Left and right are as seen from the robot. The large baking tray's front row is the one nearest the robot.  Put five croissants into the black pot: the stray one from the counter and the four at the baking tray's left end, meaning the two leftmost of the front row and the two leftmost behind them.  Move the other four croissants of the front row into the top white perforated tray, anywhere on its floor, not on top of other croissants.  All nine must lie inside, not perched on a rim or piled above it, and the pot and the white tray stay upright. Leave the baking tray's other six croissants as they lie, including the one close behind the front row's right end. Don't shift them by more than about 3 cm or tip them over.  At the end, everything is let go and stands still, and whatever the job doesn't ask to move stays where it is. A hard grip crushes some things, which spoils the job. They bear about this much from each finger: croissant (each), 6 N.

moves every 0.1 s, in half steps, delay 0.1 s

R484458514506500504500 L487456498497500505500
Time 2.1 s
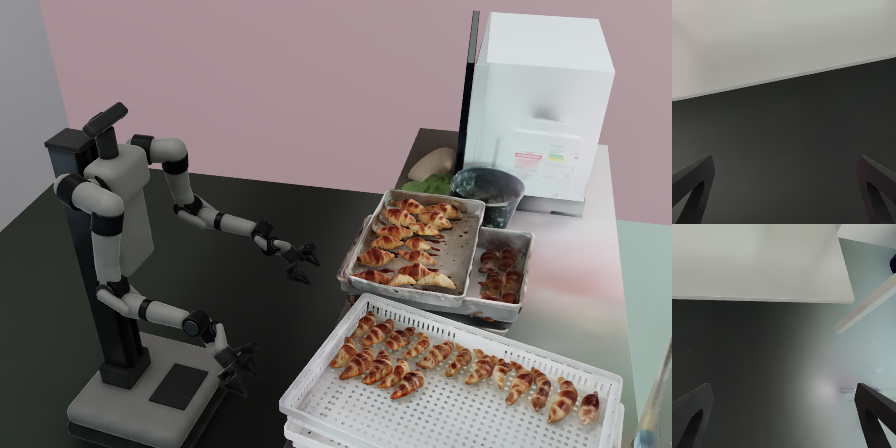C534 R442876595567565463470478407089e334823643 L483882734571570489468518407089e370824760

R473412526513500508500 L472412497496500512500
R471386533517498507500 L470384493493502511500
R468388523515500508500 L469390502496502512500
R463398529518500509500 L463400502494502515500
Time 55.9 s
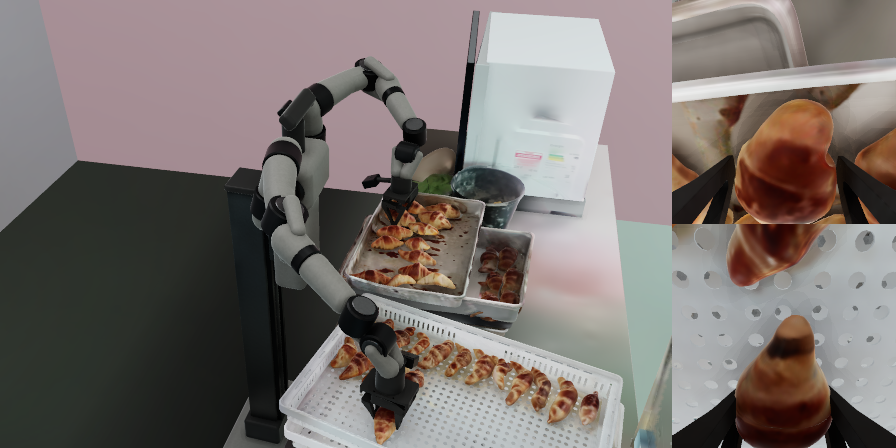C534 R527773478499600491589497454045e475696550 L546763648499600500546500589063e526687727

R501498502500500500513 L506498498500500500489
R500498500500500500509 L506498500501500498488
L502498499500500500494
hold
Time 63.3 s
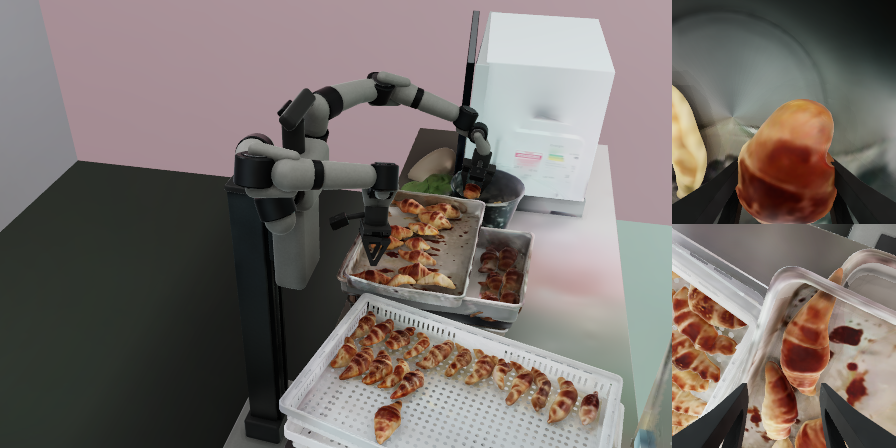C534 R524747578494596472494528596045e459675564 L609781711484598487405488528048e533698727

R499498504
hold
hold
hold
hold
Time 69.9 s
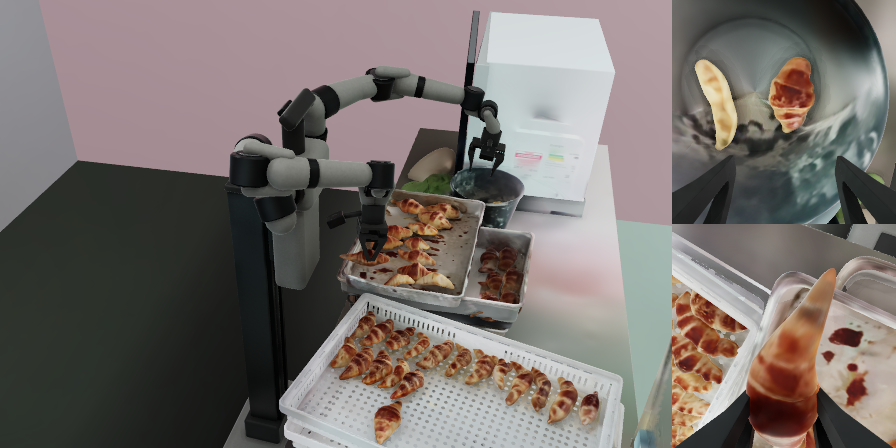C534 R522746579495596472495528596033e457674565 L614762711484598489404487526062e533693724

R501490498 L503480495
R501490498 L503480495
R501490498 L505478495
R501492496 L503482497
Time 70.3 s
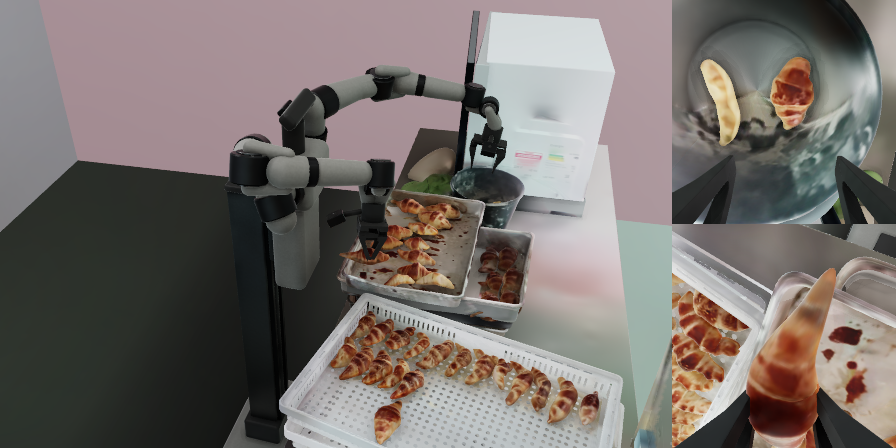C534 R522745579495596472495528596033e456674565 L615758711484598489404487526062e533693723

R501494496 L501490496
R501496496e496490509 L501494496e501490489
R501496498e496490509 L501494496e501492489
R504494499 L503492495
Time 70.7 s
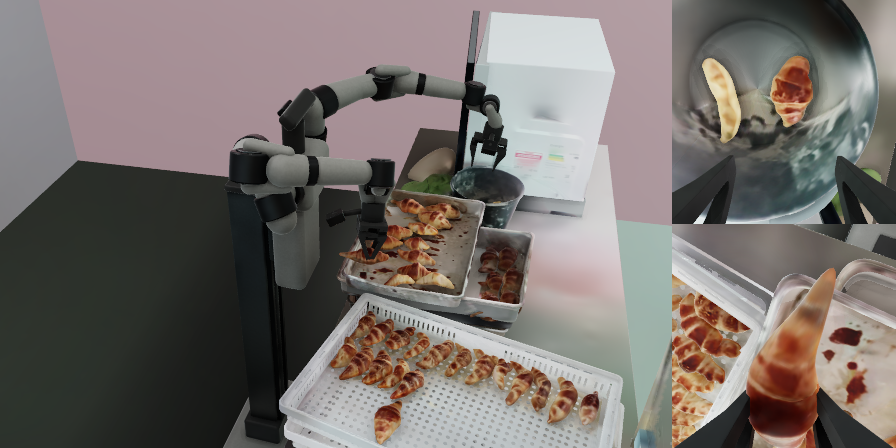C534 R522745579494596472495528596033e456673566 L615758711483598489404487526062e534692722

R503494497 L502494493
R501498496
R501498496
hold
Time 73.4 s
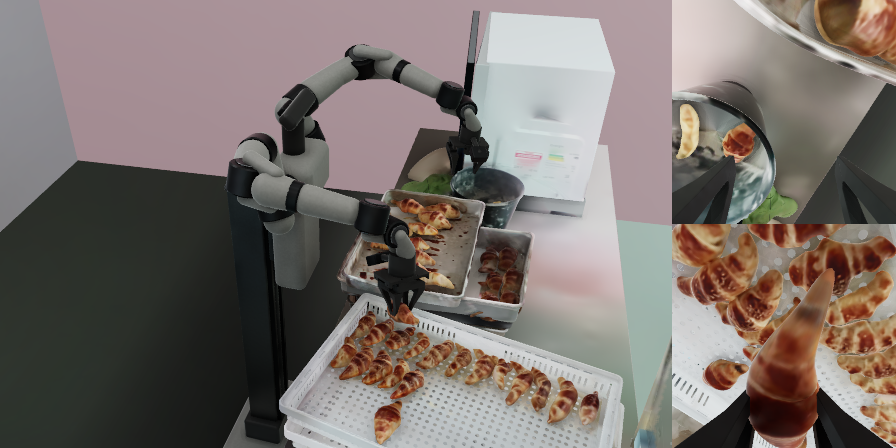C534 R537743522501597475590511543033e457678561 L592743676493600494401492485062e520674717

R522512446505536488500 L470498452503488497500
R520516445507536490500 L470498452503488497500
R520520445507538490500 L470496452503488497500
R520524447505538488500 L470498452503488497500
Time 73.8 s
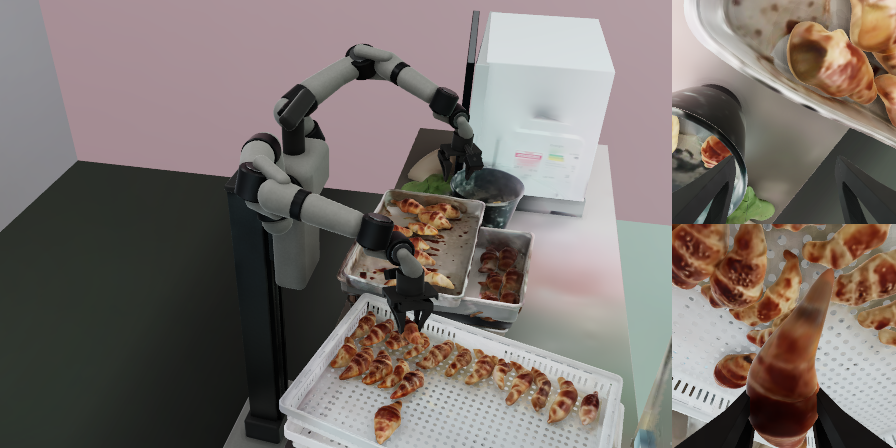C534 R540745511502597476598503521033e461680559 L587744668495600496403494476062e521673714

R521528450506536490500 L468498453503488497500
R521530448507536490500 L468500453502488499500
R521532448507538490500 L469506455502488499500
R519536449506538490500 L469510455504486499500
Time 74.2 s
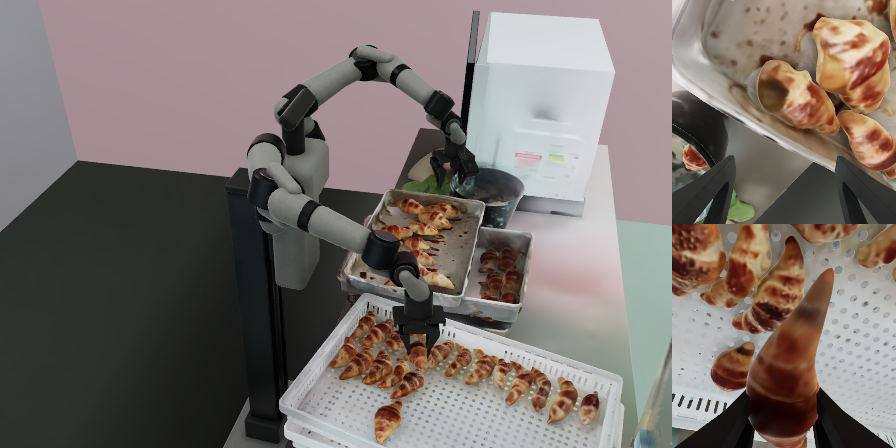C534 R544750497504597478599494491033e469683557 L580743658498600497406498465062e524672710

R513526473505522495500 L480508472502492501500
R512522478505518495500e519518486 L483510478502494501500e502490477
R515518471506522492500e521520488 L483508478502492499500e492482471
R507524465505524495500 L483504469501494496500
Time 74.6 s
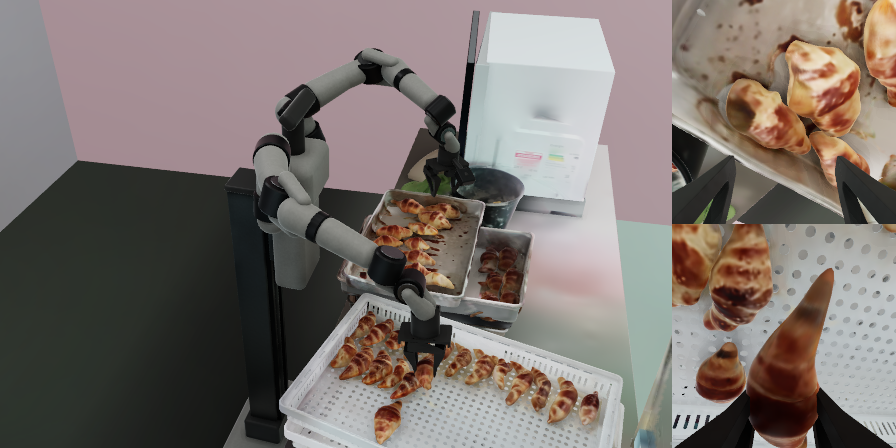C534 R548753492506598479597489477033e474687555 L576746653497600499408497460062e526673707

R497524480504516501500 L492496479
R501520489504512499500 L495500491501496498500
R512510490503512497500 L495504491502494499500e487482475
R511508487503512497500 L494504487e484480471
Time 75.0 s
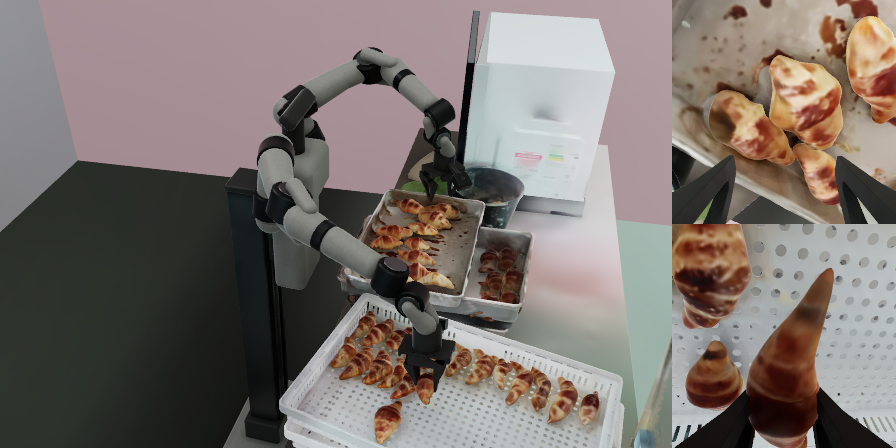C534 R548756486505598479593488466033e477690554 L574747649499600500410499457062e525671703

R505512488505510496500 L493496483499498498500
R502514493505510496500 L494496485
R504512493504510499500 L496502493502496499500
R506510492503510497500 L498504492
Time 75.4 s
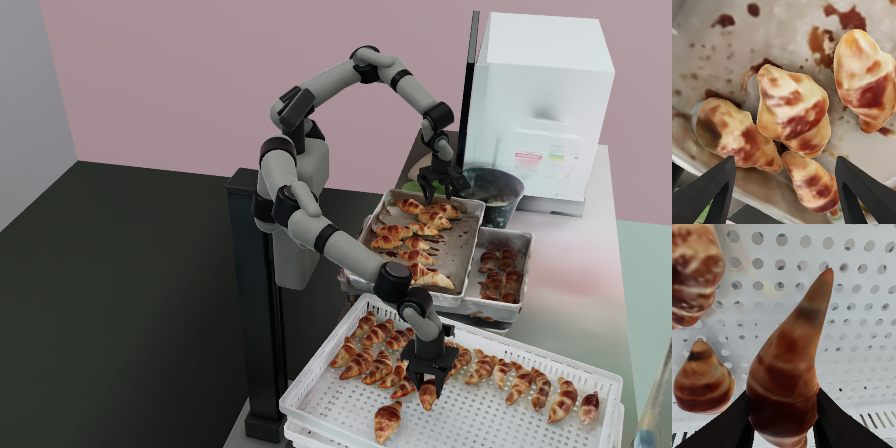C534 R549758483506598480591487460033e480691554 L572747647500600500411500455062e523669698

R507508494503508497500 L497502490499498498500e488488480
R501508498 L498498494e488488487
L499492498
R501502504 L499494496
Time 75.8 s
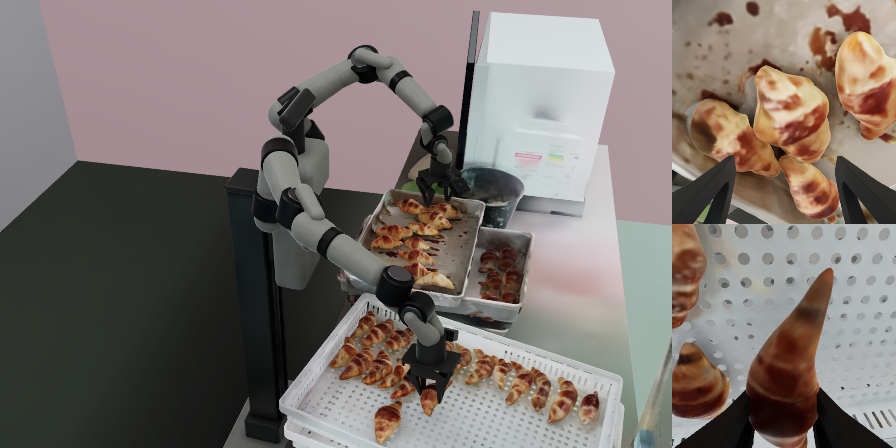C534 R549759482506598480589486457033e482693554 L572749646501600501411501454062e522667696

R503502503 L499496498
L499496498
L501496498
L499496498
hold
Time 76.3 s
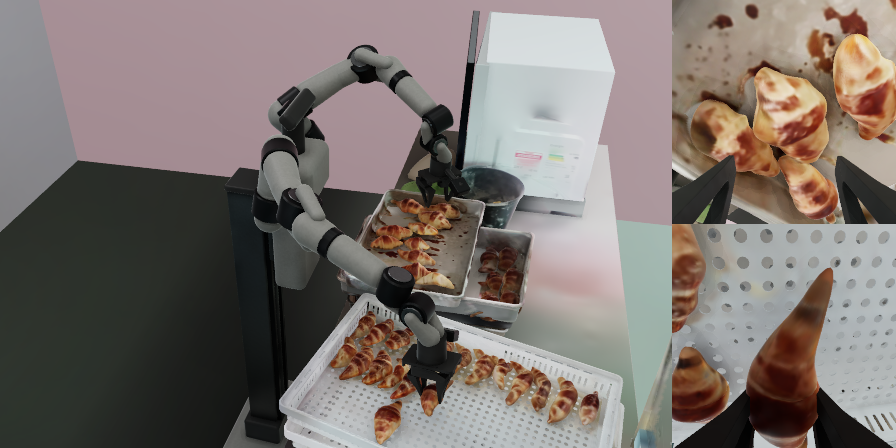C534 R550759482506598481589486456033e482693554 L571748646501600500411501454062e522667696

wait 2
R498502501 L499504498500502500500
R498508501 L501508496501504502500
R498510501 L501510496501506502500
R498512499 L499514496502506499500
R498512499 L499514496502506499500
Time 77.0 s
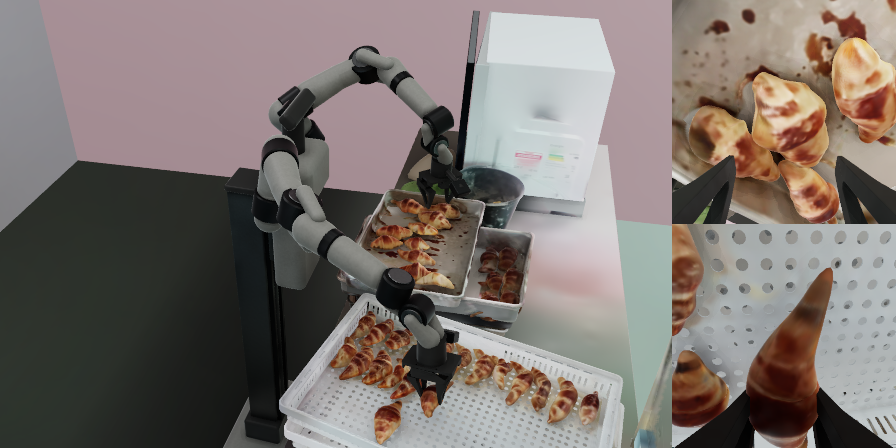C534 R550760482506598481588486455033e482693553 L572749645500600500410500455062e523668696

R500510500 L496512495502508499500
R500510500 L499514498502506499500e500496492
R500512500 L499516496501506502500e499496490
R500512500 L499512498
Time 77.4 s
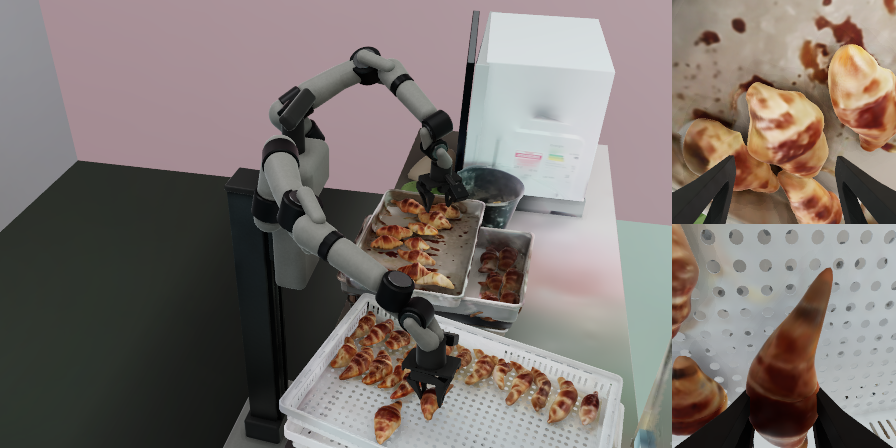C534 R550762482507598481588485455033e483694553 L571752644500600500409500459062e523668695

R498512501 L501510498500504500500
R498512501499498502500 L502514499501504498500
R499512502 L501514502
R498512501 L499516502
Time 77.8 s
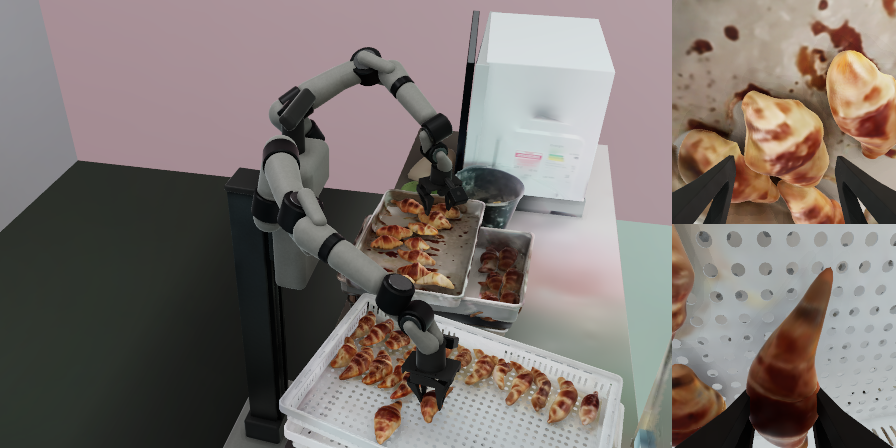C534 R550764482507598481588485455033e483695553 L572754643500600500408500461062e524669694

R498514501 L499516502
R500512500 L496516501
R498514499 L496516501
R498514499 L498518501
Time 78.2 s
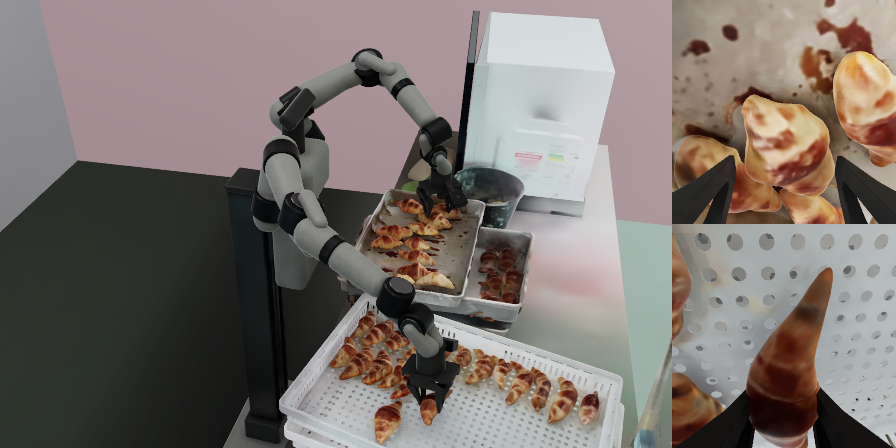C534 R550766482506598481588486455033e483695553 L572756643501600500408501462062e524669694

R498512501 L497516503
R498512499 L496516501
R498514499 L496516501
R498512499 L496516501
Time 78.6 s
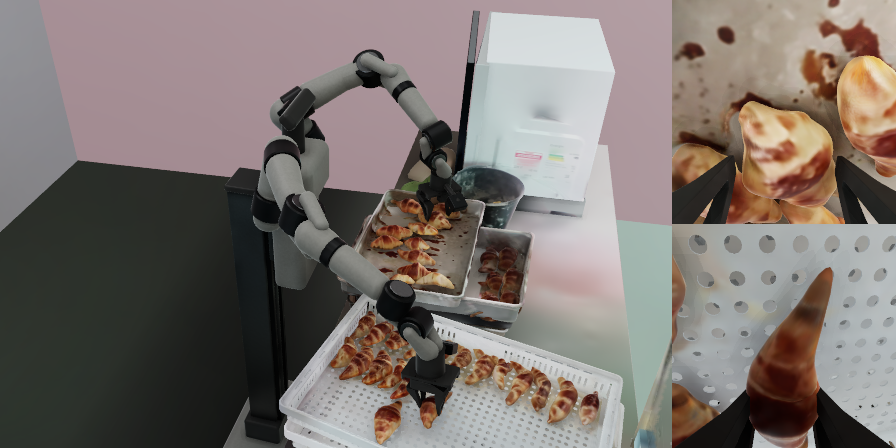C534 R550768482506598481588486455033e484696553 L572759643501600500408501462062e525670694

R498512499 L496516501
R498512499 L498518501
R498514501 L499516502
R498508499 L497510503
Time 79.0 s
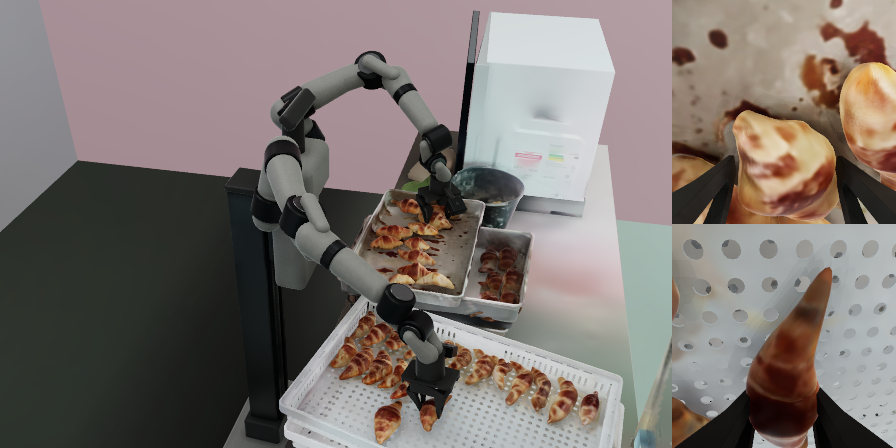C534 R550771482507598481588485455033e484697552 L572762643500600500408500462062e526671693

R498504499 L499504502
L499504502
L497504503
L497504503
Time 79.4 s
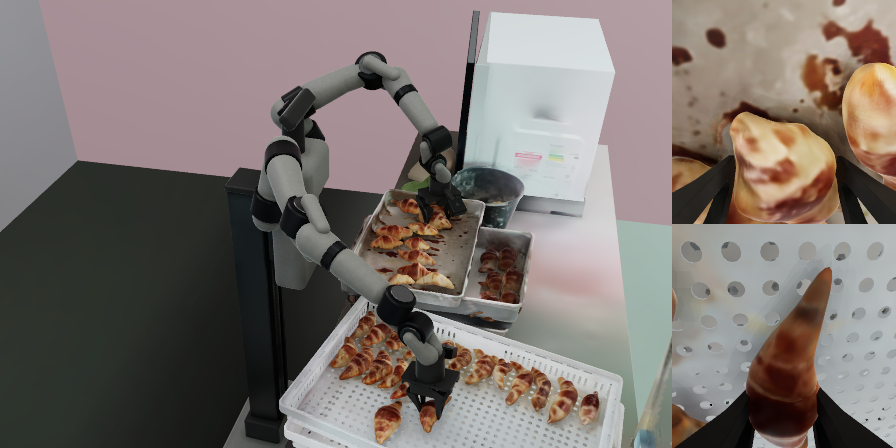C534 R550771482506598481588486455033e484697552 L572762643501600500408501462062e527671693

hold
hold
hold
hold
R500498500500500500514 L499498498501486502495
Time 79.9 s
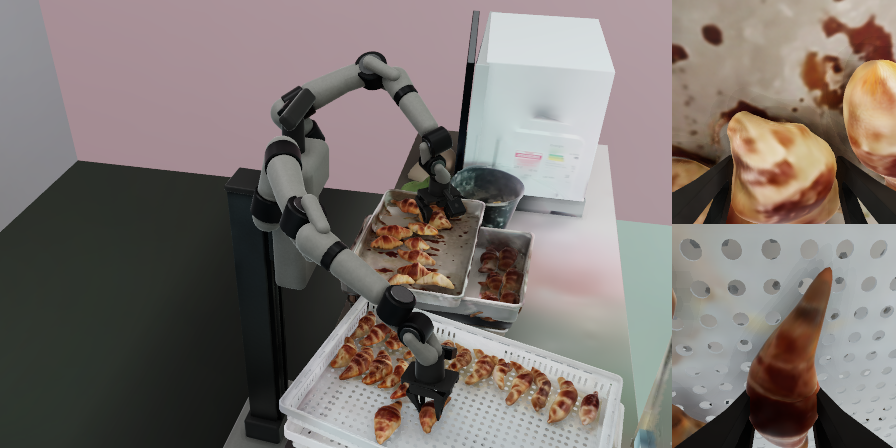C534 R550772482506598481589486456033e484697552 L572763644501600501408501462062e527671693

R500498500500500500514 L498498499501472502495
R500498500500500500509 L502496499500480500491
L502496501499494498494
L504494501
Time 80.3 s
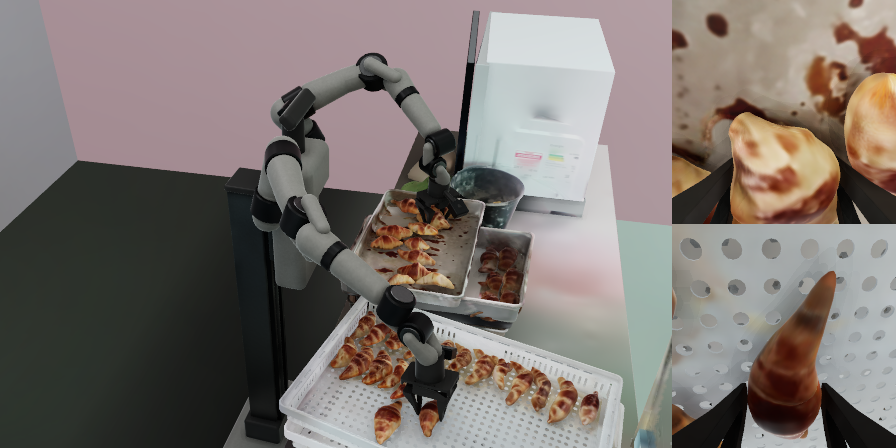C534 R550772482506598481589486456046e484697552 L571763643499600501413499451055e527671692

L502494501
L504494501
L504494501
L502494499
L502494499
L502496499
hold
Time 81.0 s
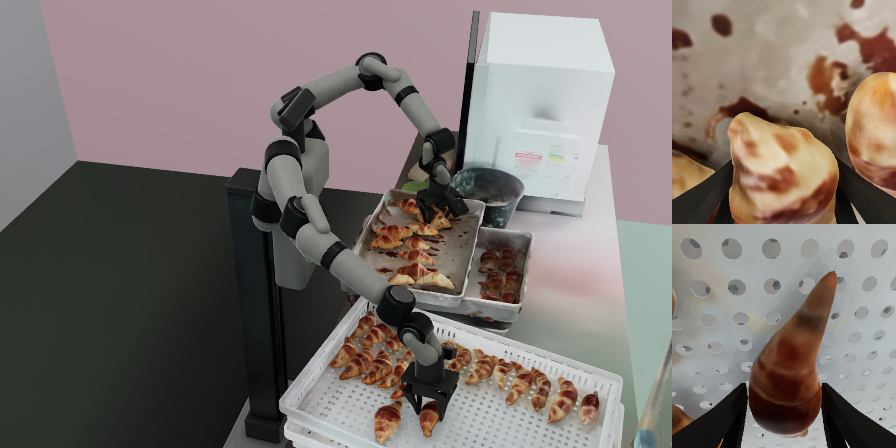C534 R550772482506598481589486456046e484697552 L571763643500600501413500451054e526671692

hold
R499486502 L500488500
R497474505 L500480500
R498450509 L501464502
R494430508 L499452498
R493418510 L504442499
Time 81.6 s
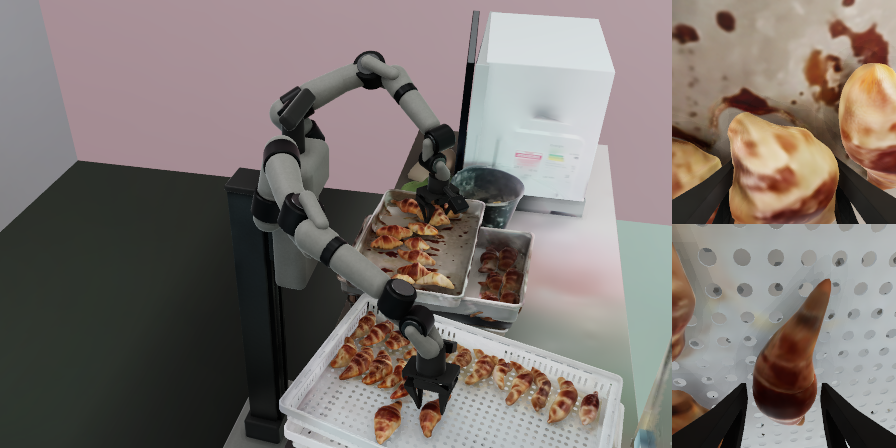C534 R550767484505598480589486457046e483695553 L570759643499600501413500451053e525670692

R494416514 L504438501
R496416514 L502440501
R494414514 L502444501
R494446510 L502466501
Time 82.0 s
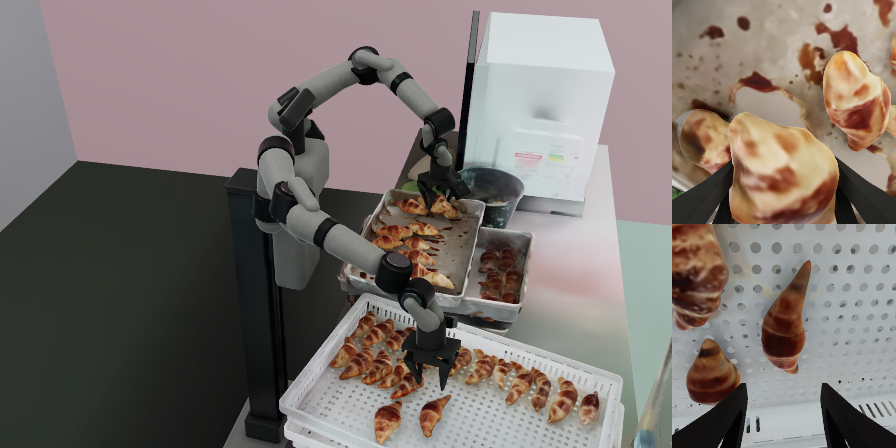C534 R549752486505598480589486457046e478689555 L571748643500600500413500451053e522667693

R499476504 L502486501
hold
R497502503
hold
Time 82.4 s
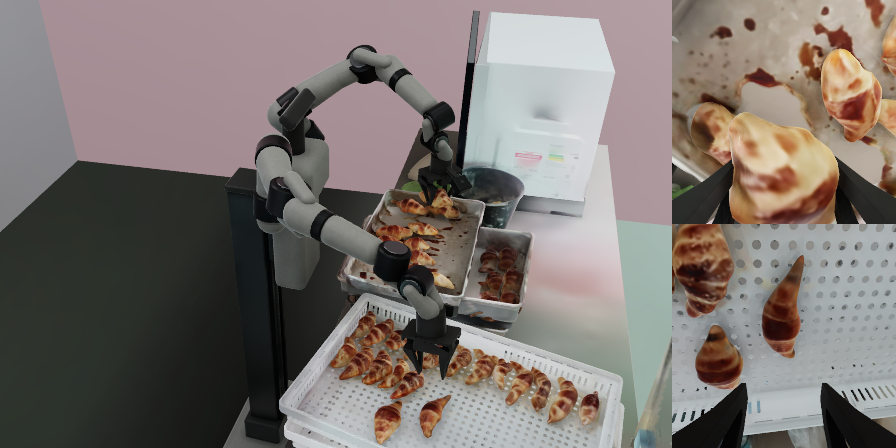C534 R549746486506598479589485457046e477687556 L571745643500600500413500451053e521666693

hold
hold
hold
hold
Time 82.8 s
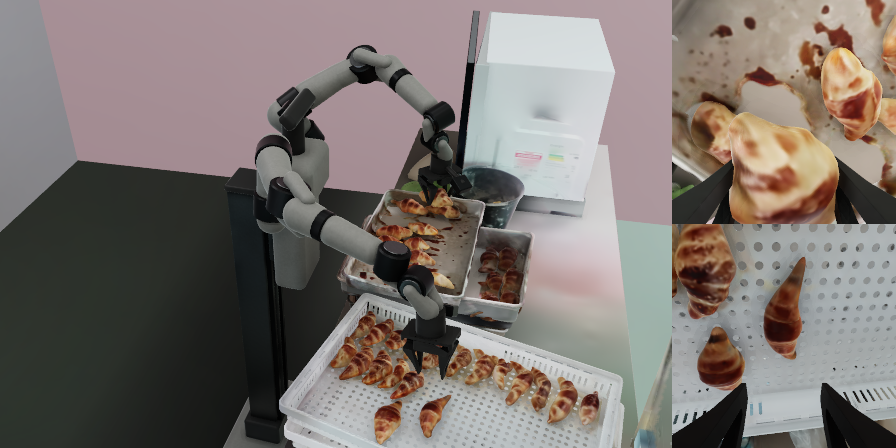C534 R548747487506598480589486456046e476686556 L571745643500600500413500451053e522667695

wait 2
R498492530503486503500 L514494519498506501500
R494488560506472507500 L527492538498514499500
R497484549503476503500 L521498538498508501500
R498478544502476499508 L518502534499508502500
R493482558505470503508 L524498535496516501500e486496525
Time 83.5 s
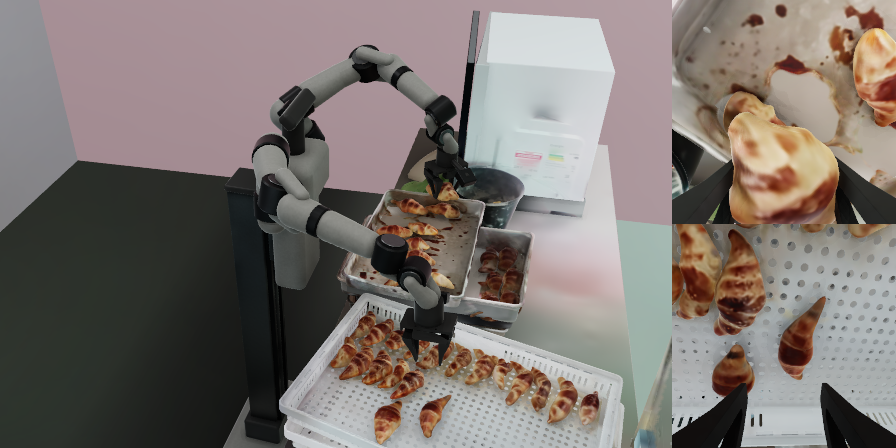C534 R548746497505599485595490471049e471684556 L576744650501600499409500458053e522668701

R494486545503476503505 L519498530498510499500e482492516
R497482547502476501500 L520498534498510499500
R492484560505468503500 L529494536497516497500
R493486548503476503500 L521496531498510499500
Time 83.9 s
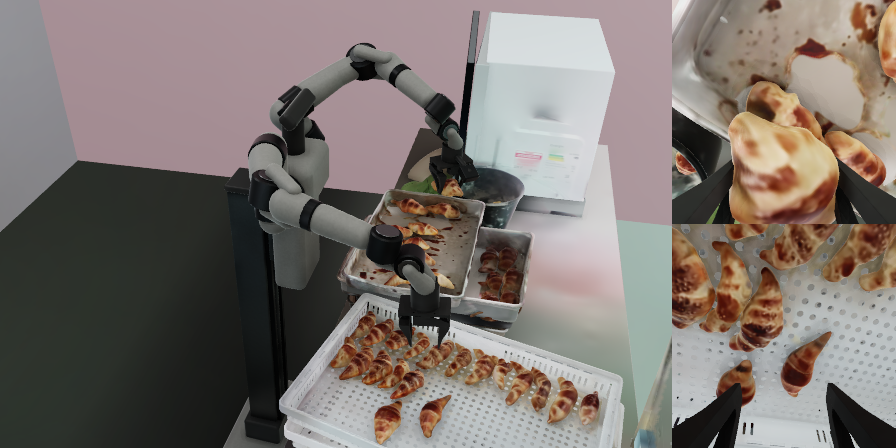C534 R547744507505599489599493487053e467683557 L581744656501600497406500465053e521669704

R496484545502476501500 L520502534498508501500
R492486560504470501500 L526504534496516499500
R495488547504476501500 L520504534498512499500
R494486545502476501500 L521502538499508498500
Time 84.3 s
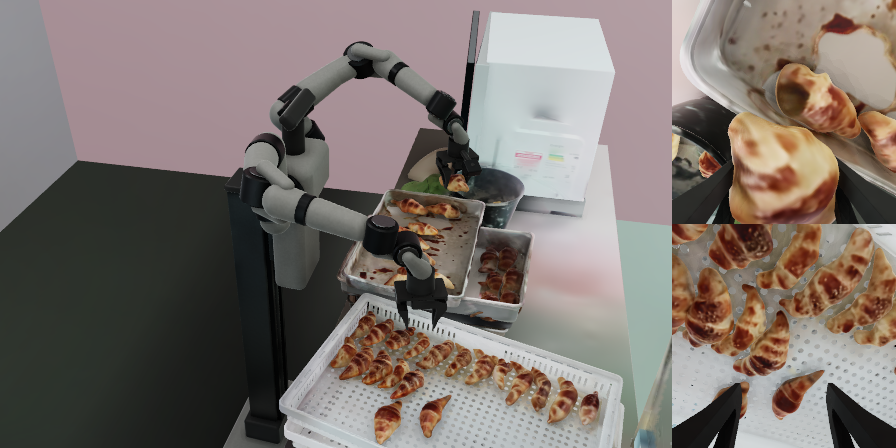C534 R546743518505600493600495506053e463681558 L586744663501600495404500473053e519669709

R493488558504470501500 L529504537498514499500
R495488549504476499500 L521504531498510499500
R495490549502476499500 L523508537498508499500
R490494561504468501500 L527508538498514499500
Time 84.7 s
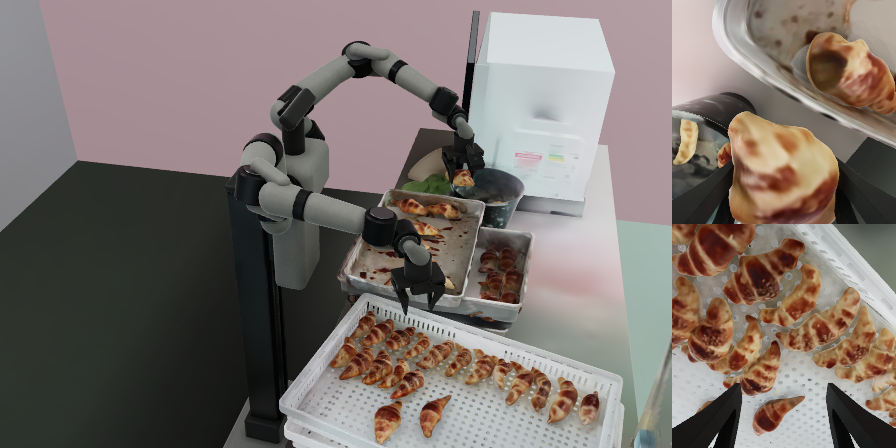C534 R545741529506600497597495524053e460680559 L591745670503600493402501481053e518671713

R495494549504474501500 L519508532498510501500
R496492547504476499507 L521508538498508499500
R494494560504468499507 L527510538498514499500
R496494551504474499500 L522508533498510501500
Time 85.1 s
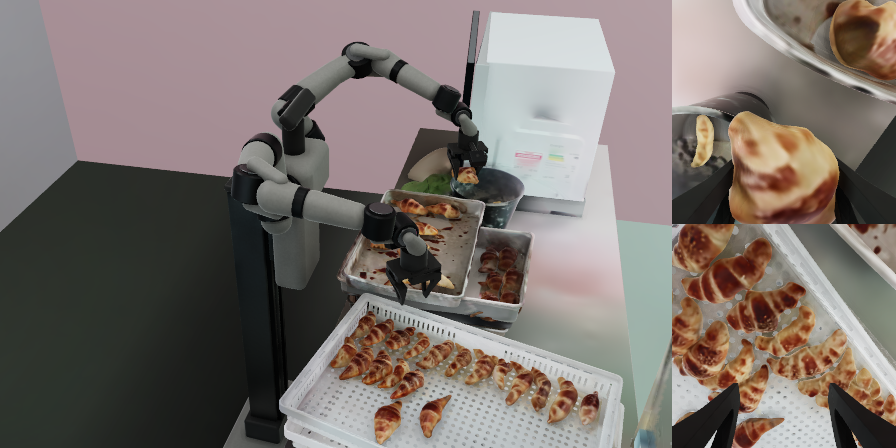C534 R543741541505600501590495543058e458680559 L597746677503599490400502490053e518672716

R498494551503476497500 L521512538498510501500e504514522
R495496562505470496500 L525510539498514499500
R496496551503474497500 L519510532498508499500
R497496549503476497500 L520508534498508499500
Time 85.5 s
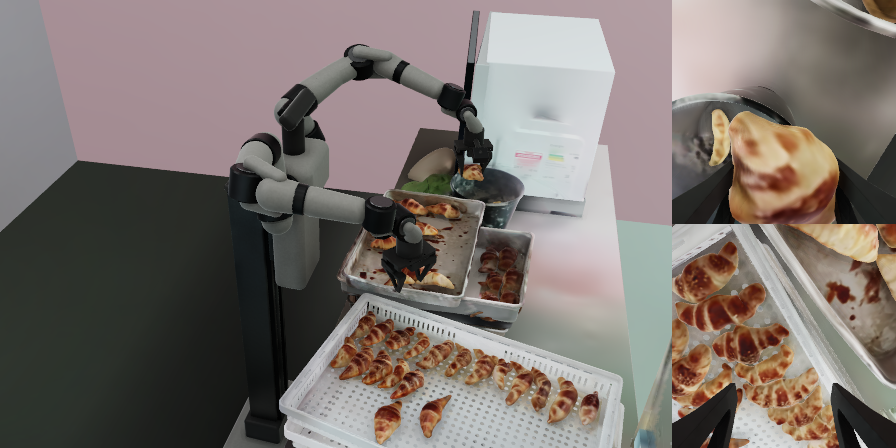C534 R542741552505600505581493558059e456680560 L602748685503599489400503496053e519675719

R496496561505468496500 L527508536497516497500
R498496551503474497500 L523506529498512499500
R498496551503476497500 L520508536498508501500
R497494563505468495500 L526506534498514499500
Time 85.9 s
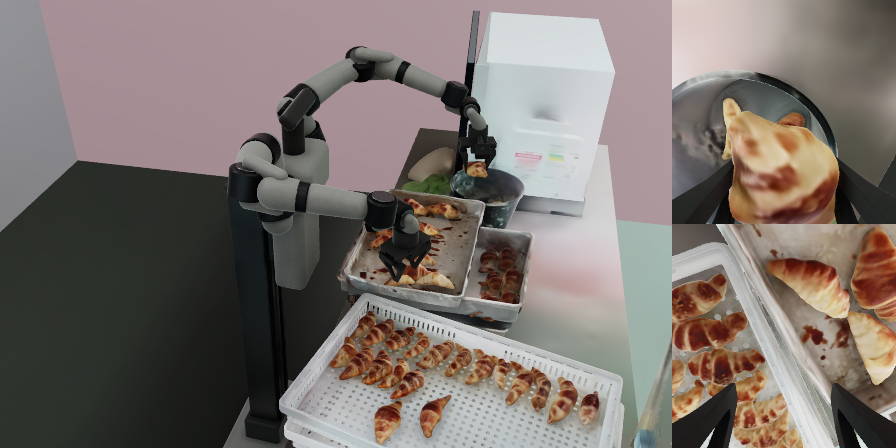C534 R541741561505599510571489570059e456679560 L606749691503599487400504505053e520678721

R498496552503474495500 L522506527497512497500
R500496550503474495500 L519510532498510499500
R496494561505468495500 L529508536497514497500
R495496549503474495500 L523506529498510499500
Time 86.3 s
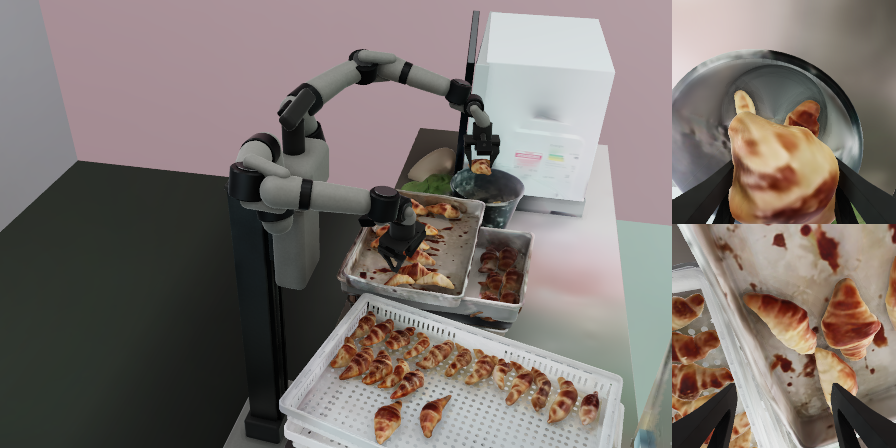C534 R540742571505599514558486580059e457679560 L611750697505599485401506513053e522680722

R498496552503474495507 L518518528498510501500
R499492563504468493507 L525522530498514499500
R499492550502474493505e509502493 L520518526498510499500
R498496552503474495500e512504490 L513532517498508501500
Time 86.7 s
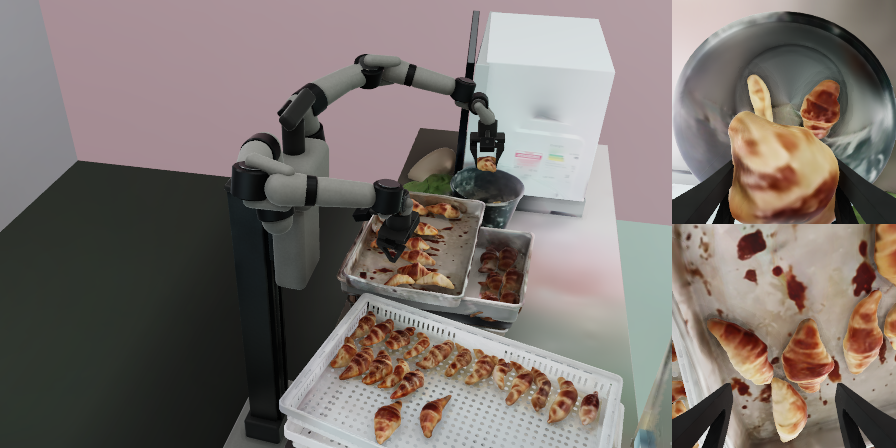C534 R539741583505598518541481589065e458679560 L617753704505598483402508519053e525684723

R493502558505470495500 L516542512498510499500
R492502546503474497500 L513534511499508498500
R497498549502474493500 L507542504
R497498563504468491500 L510546493
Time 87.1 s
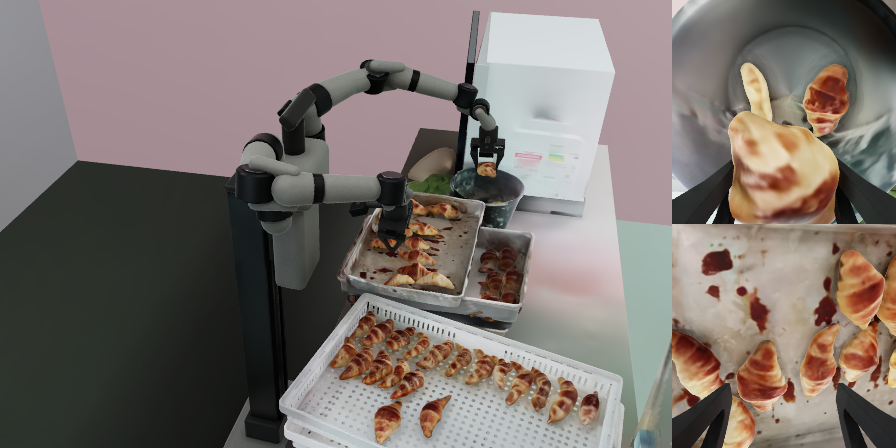C534 R538741593505598521525478594065e461680559 L618760708504598483403508523053e529688723

R494498554505474495500 L508534492e512518505
R495504547505476495500 L502540491e508518508
R496508547504474493500 L499538490498504499500
R493506550505474495500 L500540492
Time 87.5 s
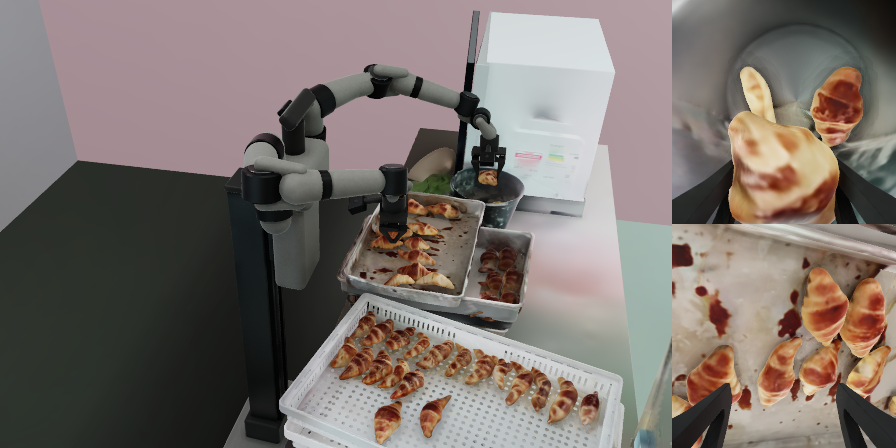C534 R538742603506597525507474596065e464680558 L620768708505598483404509525053e531691723

R497502528501484498500 L498524492
R498504521501488498500 L499518490
R498506523501486496500 L501516489
R497506528503486497500 L499520490
